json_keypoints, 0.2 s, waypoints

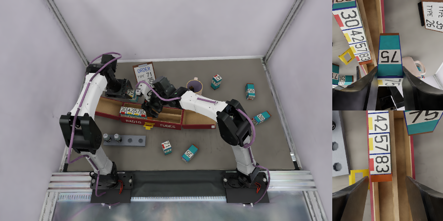R 325 134 120, 15 75 -64, 98 -21 -3, 61. L 375 224 187, 25 -11 -96, 95 -15 27, 35. Camera -157 10 965, 49 4 -87, 0 -100 -5
{"right": {"points": [307.3, 43.6, 196.8, 285.0, 142.5, 120.8, 364.4, 125.1, 118.4]}, "left": {"points": [344.7, 236.9, 302.2, 401.1, 219.3, 194.2, 348.6, 227.8, 179.5]}}

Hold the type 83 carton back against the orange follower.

{"right": {"points": [305.3, 52.2, 199.0, 280.8, 155.2, 129.3, 361.6, 141.8, 129.1]}, "left": {"points": [344.3, 236.5, 301.2, 394.9, 218.9, 191.6, 352.7, 225.8, 179.9]}}
